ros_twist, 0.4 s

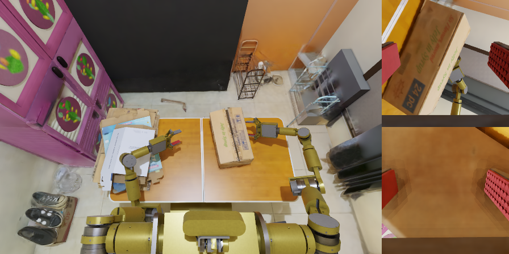R 633 -304 87, 34 77 -54, -76 -11 -65, 82. L 531 138 192, 51 -80 -32, 40 -11 91, 81. Camera 54 49 1323, 43 2 -90, 0 -100 -2

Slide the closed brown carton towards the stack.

right_twist: {linear: {x: -0.004, y: 0.061, z: -0.002}, angular: {x: 0.02, y: 0.02, z: 0.05}}
right_gripper: {position: 0.083}
left_twist: {linear: {x: 0.005, y: -0.057, z: -0.018}, angular: {x: -0.10, y: 0.19, z: 0.06}}
left_gripper: {position: 0.083}
